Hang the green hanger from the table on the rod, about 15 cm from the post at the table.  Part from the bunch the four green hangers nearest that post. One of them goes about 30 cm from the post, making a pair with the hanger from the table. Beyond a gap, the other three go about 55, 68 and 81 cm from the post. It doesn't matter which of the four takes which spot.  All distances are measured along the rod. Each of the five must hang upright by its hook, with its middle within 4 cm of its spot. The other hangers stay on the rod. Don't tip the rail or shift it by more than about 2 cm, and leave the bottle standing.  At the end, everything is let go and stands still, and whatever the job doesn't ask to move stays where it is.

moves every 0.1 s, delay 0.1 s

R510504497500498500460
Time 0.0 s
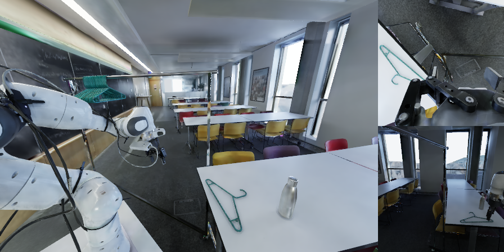C516 R455608419518598501413515547088e389517314

R521509495500495501460
R534514492499492502460
R544518489499490502465
R546519489498490501474
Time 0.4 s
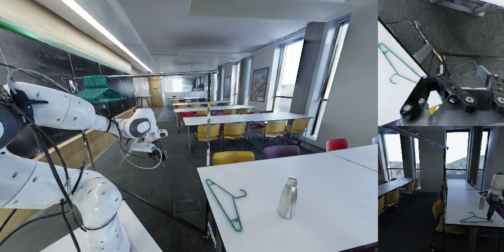C516 R461611417516599502411514543056e392516317

R547520490498490501484
R547519490498489501494
R545518491498489501500
R547517491498489501500
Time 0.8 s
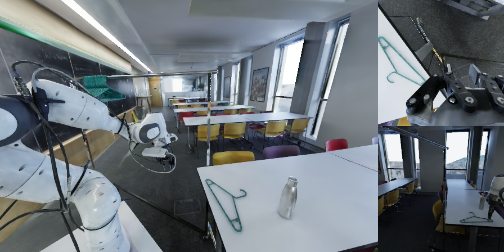C516 R473618414514599502407512534040e397512323

R549516491498489501500
R549515492498490501500
R551515492498489501500
R552516492498489501500
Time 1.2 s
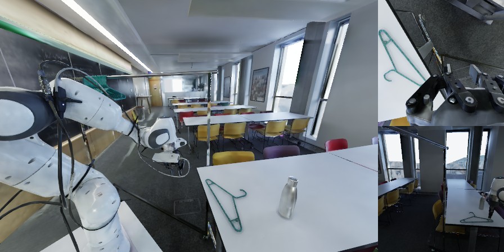C516 R484623411511599503404510525040e404509329

R551516492498489501500
R552517492497489501500
R553517491497489501500
R551516492497489501500
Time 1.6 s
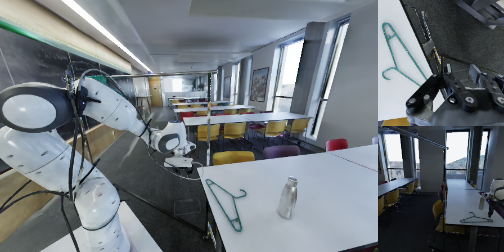C516 R497628408509600503401508515040e413507337

R552517492498489501500
R552518493498489501500
R549517495499490502500
R550518495499490502500
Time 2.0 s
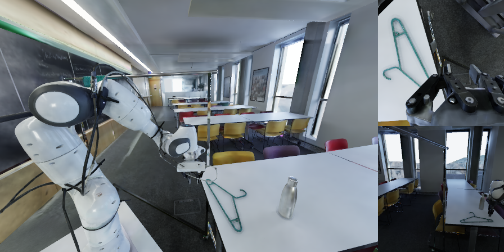C516 R510633405508600502400508504040e422507346

R551518495499490502500
R550518496499490502500
R551519495499489502500
R552519494499489502500
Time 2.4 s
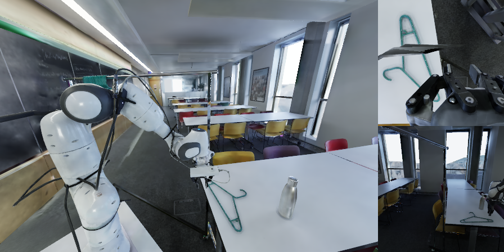C516 R521638403505600501400505494040e432509355

R551518494500490501500
R552520493499490501500
R552521493499490502500
R550521493499490502500
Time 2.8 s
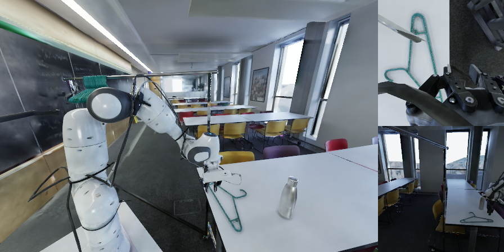C516 R534644400503600501401504485040e441513364

R548524494499490502500
R546527494500490503500
R542527496500491503500
R535531498500493503500
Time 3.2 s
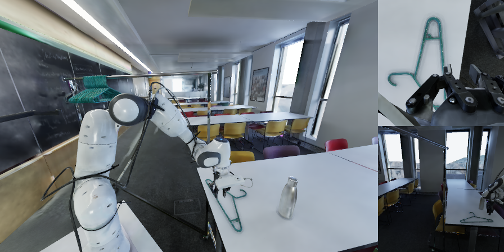C516 R546651397503600500403502476040e451519371

R527532501500494503500
R520530503501496503500
R517526504501497502500
R514518504502498501500
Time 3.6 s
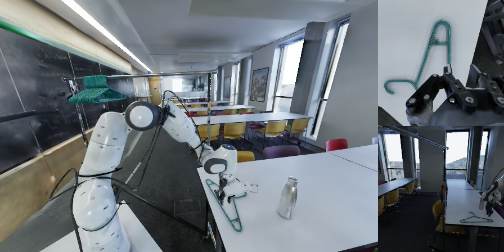C516 R551661396500600498404499471040e458525375

R512514504
R511511504503499499500
R509510504
R508509504
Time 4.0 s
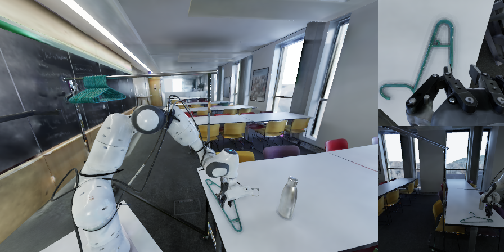C516 R552665396499600498404499471040e462528377

R508509504
R508509504
R508509504
R508506504
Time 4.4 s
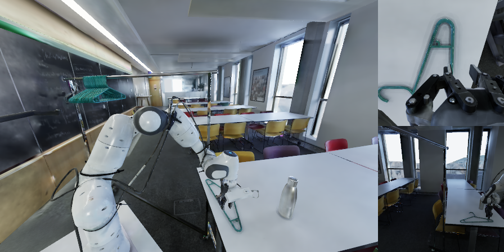C516 R552668396499600498404499471040e463530377

R508503504
R508501504
R508499504
R507499502
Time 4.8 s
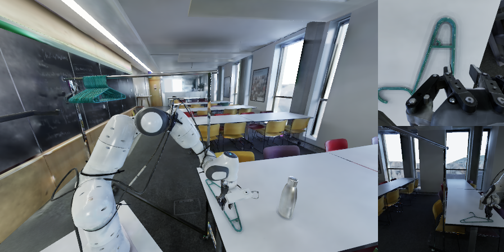C516 R553669396500600499404500470040e464531377

R504500501
hold
hold
hold
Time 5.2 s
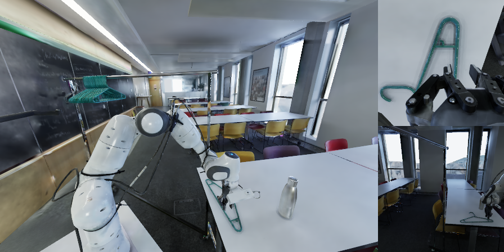C516 R554669397500600500405500470040e465531377

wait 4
R500509498
R501519496
R501528494499499500500
R502534493
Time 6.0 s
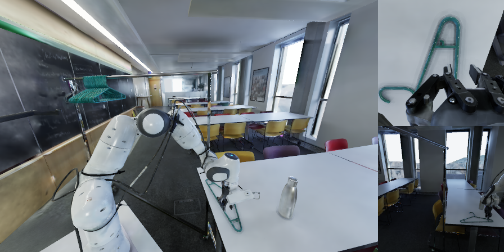C516 R554673396500600500405500470040e466533378

R502531495500499501490
R503525498500499500490
R504517500500499500492
R503511501
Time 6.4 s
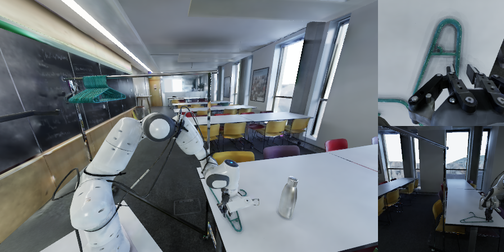C516 R554681394500600499405500469030e470537379

R503506502
R502504501
R502503501
R501503500
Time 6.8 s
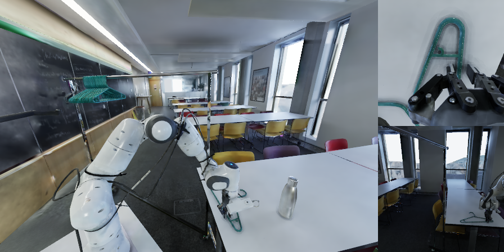C516 R554683395500600499405500469030e471538379

R501502500501500500470
R501501500501500500470
R501501500501500500473
R500501500500500500483
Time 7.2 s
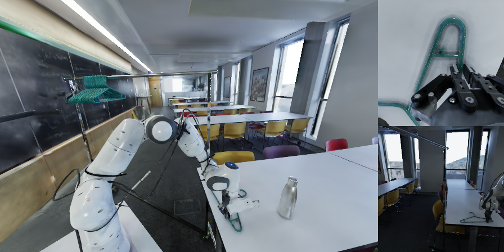C516 R555683395500600500405500469009e471539379

R499498500500500500492
R499498500500500500492
R499498500500500500492
R499498500
R499498500
R499498500
R499498500
R499486500
R499473500
R496453503500500499492
R491436505500501497492
